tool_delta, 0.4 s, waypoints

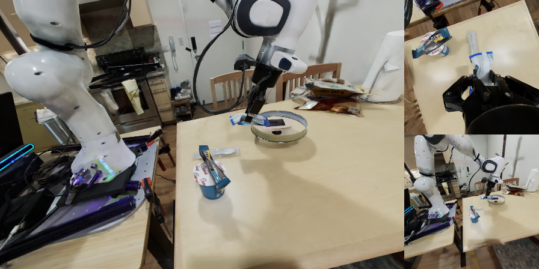R 119 261 483, -36 93 5, 20 2 98, 41. Camera 417, -9 54 84, 99 17 0

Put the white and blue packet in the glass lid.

R386586473508501506479
